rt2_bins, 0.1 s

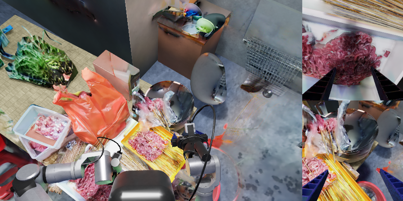R 433 -224 224, 78 11 -62, 13 -99 -1, 103. L 239 141 104, 3 -1 -100, -39 -92 0, 72. Camera 6 -47 1313, 49 -1 -87, -4 -100 -1

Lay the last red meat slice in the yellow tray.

0 128 128 128 128 128 128 0 120 138 121 129 128 132 74
